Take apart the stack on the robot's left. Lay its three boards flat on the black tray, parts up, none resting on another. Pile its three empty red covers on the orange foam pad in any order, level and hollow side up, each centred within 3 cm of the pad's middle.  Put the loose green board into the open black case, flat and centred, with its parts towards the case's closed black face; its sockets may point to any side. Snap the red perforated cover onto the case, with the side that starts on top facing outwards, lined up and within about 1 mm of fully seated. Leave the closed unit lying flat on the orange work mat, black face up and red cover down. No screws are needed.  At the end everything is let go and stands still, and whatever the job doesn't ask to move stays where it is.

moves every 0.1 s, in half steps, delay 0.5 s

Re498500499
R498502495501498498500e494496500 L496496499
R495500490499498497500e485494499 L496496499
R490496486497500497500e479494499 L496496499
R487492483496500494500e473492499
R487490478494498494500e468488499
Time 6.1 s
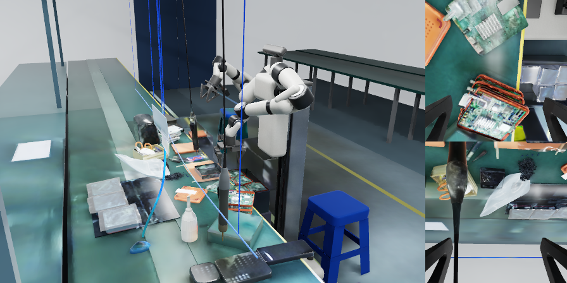C520 R487621747448583480537501407089e551616815 L517673649501600503595498532089e585585611

R486486474492498493500e467484499
R483484471494498492500e461478497
R482480468495498490500e455474496
R483476464495500490500e453470496
R486472463495500490500e455464495
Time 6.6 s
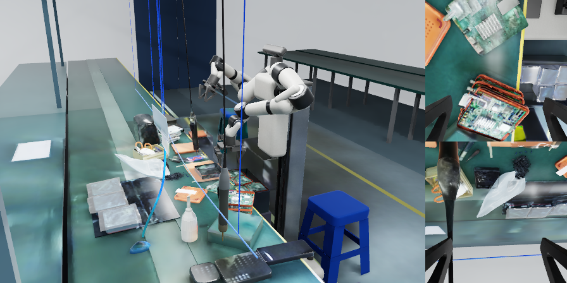C520 R484620745451584476536494407089e548615815 L517673649501600503595498532089e585585611

R488472464496498488500e455460495
R490472462498498487500e456454493
R490468462498502487500e458450492
R494466464500502487500e463444491
R497468467500502487500e467442490
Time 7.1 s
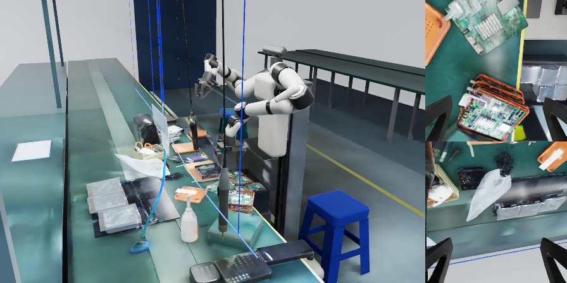C520 R479615736461586467535481408089e537610814 L517673649501600503595498532089e585585611

R501468468503504486500e474438491
R502468471504506484500e478434490
R507468475505506487500e484432490
R509468480507508487500e491432490
R511474483507510486500e497432490
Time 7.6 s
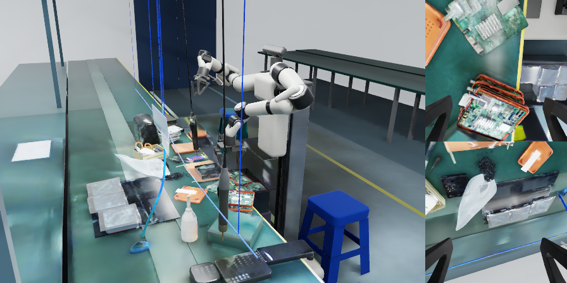C520 R477609728473589464531472409089e528601812 L517673649501600503595498532089e585585611

R513476488509512486500e503432491
R513476492508514488500e512434491
R516478497508514488500e517436493
R517482500508514488500e521440495
R518484504510516489500e524446494
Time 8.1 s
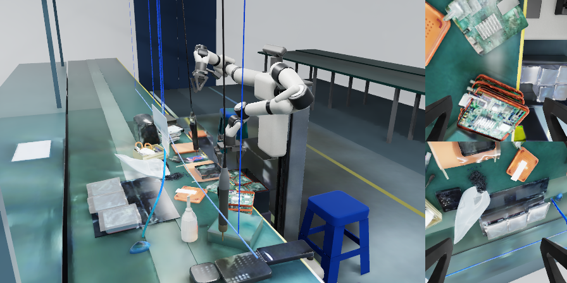C520 R479603720486593466521469407089e523587810 L517673649501600503595498532089e585585611

R517482506510518491500e527450495
R518486509509518493500e531454496
R517490512507516492500e534458499
R517494512507516492500e534464499
R514494514506516494500e532468499
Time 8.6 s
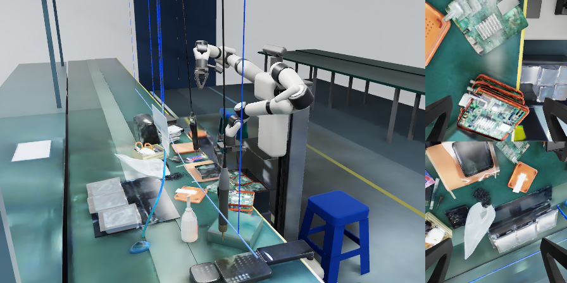C520 R485599717497596472505472404089e525572807 L517673649501600503595498532089e585585611

R512492515506514496500e532472501
R512496515506514496500e529478502
R510498514503512497500e525482501
R508500513503510497500e523486502
R509504512504508495500e517490500
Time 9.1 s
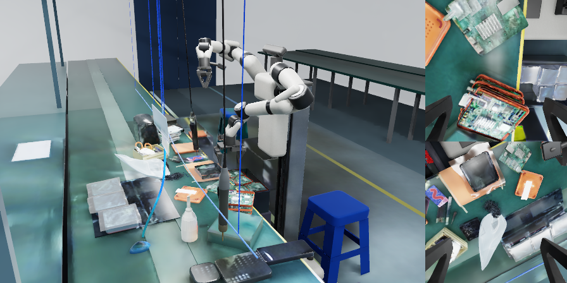C520 R490597718503597477492478403089e531563806 L517673649501600503595498532089e585585611

R506502508503506497500e513492500
R500498506e508496501
R496500505
R498502506
R498502506
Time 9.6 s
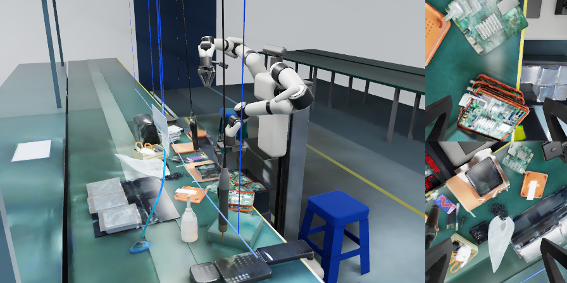C520 R492597719505598479483480403089e536559806 L517673649501600503595498532089e585585611

R498502506
R498502506
R498500506
R499500504
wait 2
L500502500e500500500
L498506499503502499500e500502500
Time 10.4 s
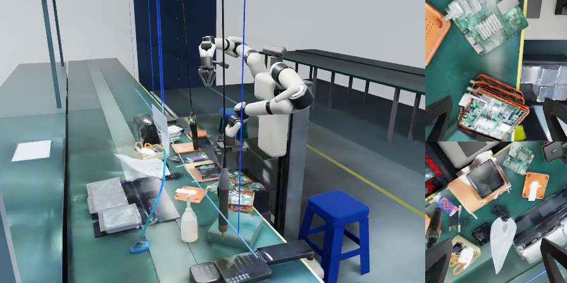C520 R493596720505598479481481404089e537558806 L517673649501600503595498532089e585585611

L495512496508504496500e499506497
L492518493511504493500e499510497
L494526494514504490500e497514497
L494530494519506490500e497516497
L491530490520508490500e498520495
L492530487522508491500e498522495
L492530487527508490500e498524495
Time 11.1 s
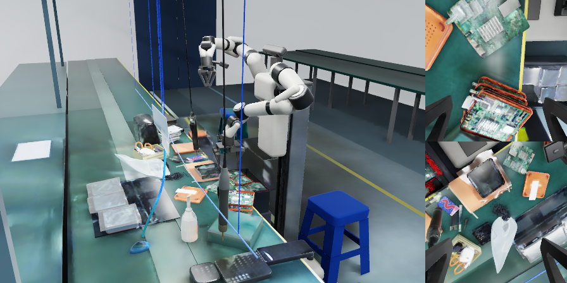C520 R493596720505598480481481404089e537558806 L515674649502600506595497530089e584585611

L495528483527508490500e498526495
L495524477528508493500e499526496
L499520474529510496500e499528496
L501518467529510497500e501528496
L506514464529510497500e501528496
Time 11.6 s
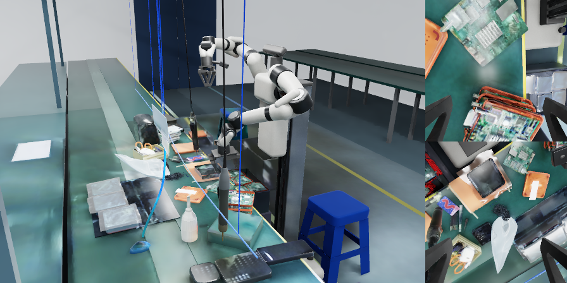C520 R493596720505598480481481404089e537558806 L512680645511596525597484520089e584590610

L508512460527510501500e501530498
L511508457524510504500e503530499
L516508455523510506500e504530499
L521508452521510507500e504528499
L524508451518508509500e504526499
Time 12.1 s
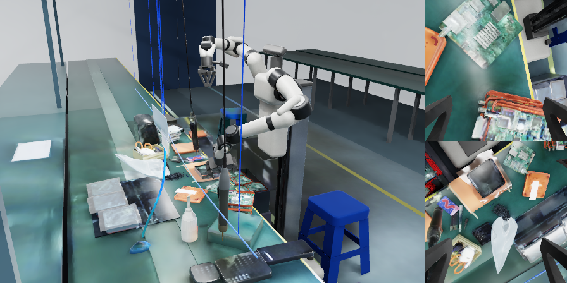C520 R493596720505598480481481404089e537558806 L510683638516588544597478508089e584595609

L525506454516508510500e506526500
L526506456513506511500e506524500
L529508460511506510500e506522500
L528508463507506509500e506520502
L524506468506504508500e504516501
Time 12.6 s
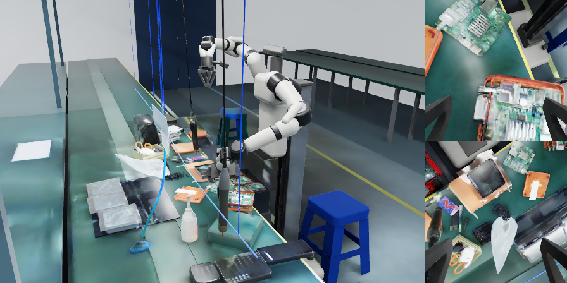C520 R493596720505598480481481404089e537558806 L513683625516579559599485494089e585602609

L521506478506504508500e504512501
L517506483502502505500e504510501
L510504491e502508501
L505502498e500504500
L504502501
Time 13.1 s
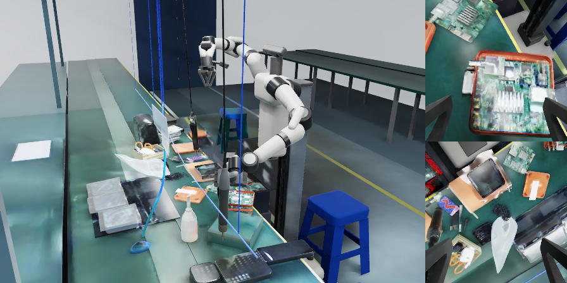C520 R493596720505598480481481404089e537558806 L520683613512575565599496487089e586607609

hold
hold
hold
L504516501506498500470
L506528502511498500470
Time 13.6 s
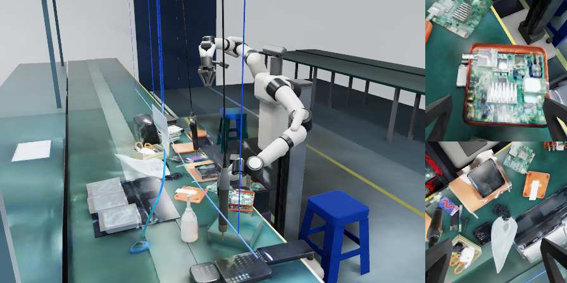C520 R493596720505598480481481404089e537558806 L522683611511575565599499486089e587609609

L510550508516498497484
L507562515520498499500
L503556514513498498500e439526521
L491534507
L500500500500500500500
L500500500500500500500
L498498489
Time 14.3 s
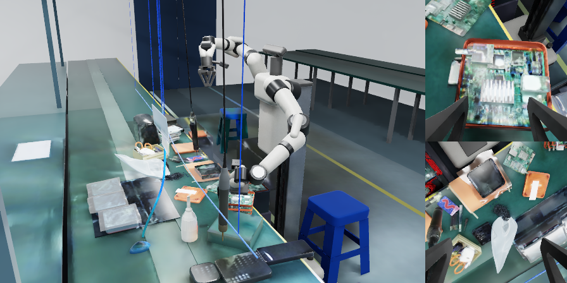C520 R493596720505598480481481404089e537558806 L525692610509568573599499489059e583614611

L499502491
hold
L501502504
hold
hold
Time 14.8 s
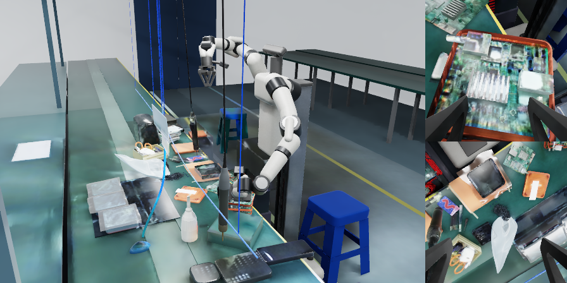C520 R493596720505598480481481404089e537558806 L526695611509566574599499490059e577617613

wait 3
L497490503
L497482503
L491478507497506501500
L486478510497510503500
L486488516497510503500
L490500516497510501500e480486503
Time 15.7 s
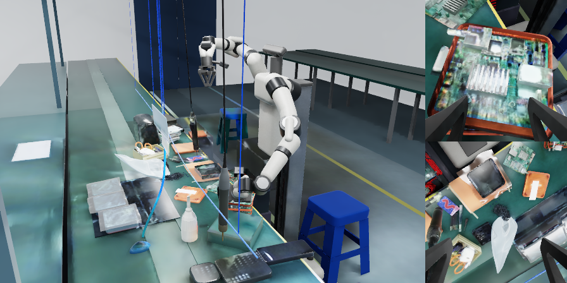C520 R493596720505598480481481404089e537558806 L526695610509567574599498489059e577616613

L493510508e475494506
L487510500
L489512496
L496518494
L499518496
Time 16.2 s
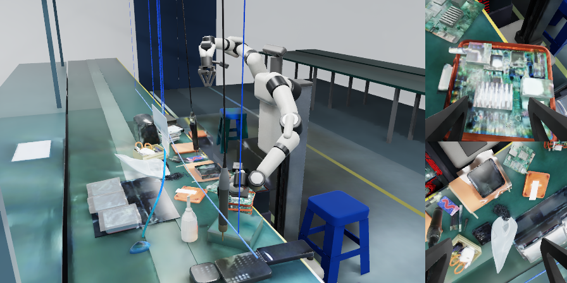C520 R493596720505598480481481404089e537558806 L526693615516568572598498480059e577614612

L506518500e482506508
L504510499e485498505
hold
L497498497499498502460
L499498496497498501460
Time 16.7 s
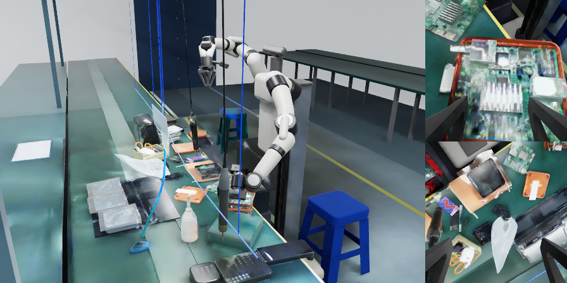C520 R493596720505598480481481404089e537558806 L524696615515568571598500479059e573615614

L499498496498500499460
L499498496500500500460
L501500498500500500460
L502500501500500500460
L500500500
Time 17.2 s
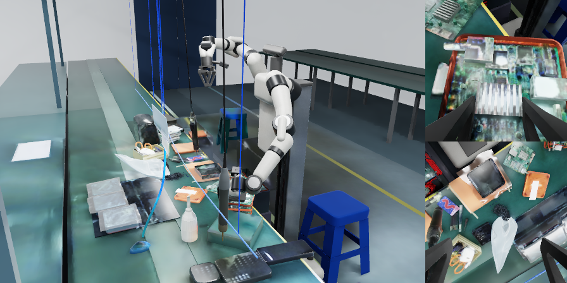C520 R493596720505598480481481404089e537558806 L524698616516568572598499479043e571616615

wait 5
L500488500
L500474500
L497450497
L492432493
L493440491
L494454492
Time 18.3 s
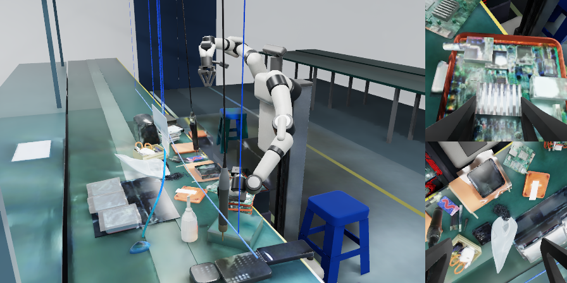C520 R493596720505598480481481404089e537558806 L524698615516568571598499479042e571615614

L496478499e498474499
L496490501e493486502
L490494499
L489494500
L491494501
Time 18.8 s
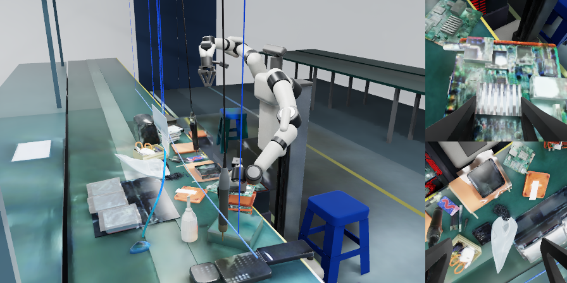C520 R493596720505598480481481404089e537558806 L525687615517568571598499478042e575607612

L492494499
L494496498
hold
hold
hold
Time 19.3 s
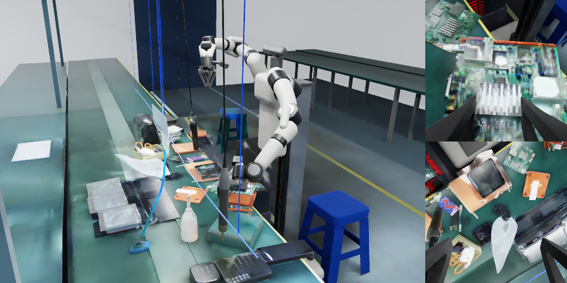C520 R493596720505598480481481404089e537558806 L526685615518568571598497478042e575604612

hold
L499502504e500500500
L490504511502496501490e500502500
L477508522504494499490e497508501
L464512534507492498490e495516502
L453516549509488499490e494522504
L447522560510486497490e494524504
L442524562510486495490e492530506
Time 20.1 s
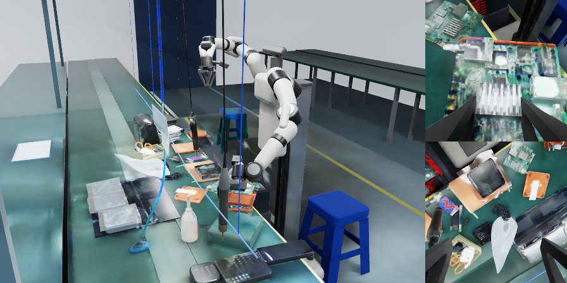C520 R493596720505598480481481404089e537558806 L524685615516568571598499480042e575604612

L433522569510482497490e491534507
L428522576510480497490e492536510
L426522577510478497490e492540512
L422520576510476497490e491542514
L422518576508474496490e492544516
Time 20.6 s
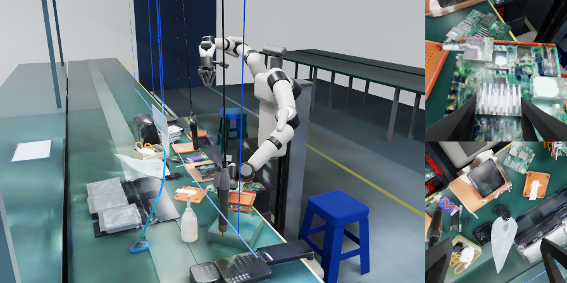C520 R493596720505598480481481404089e537558806 L512687624507564576600500490042e574608612

L420514575506472496490e494546517
L421510572506472496490e493548519
L424508564503470497490e494548521
L427506557501466496490e498548523
L432500548501466496490e500548523
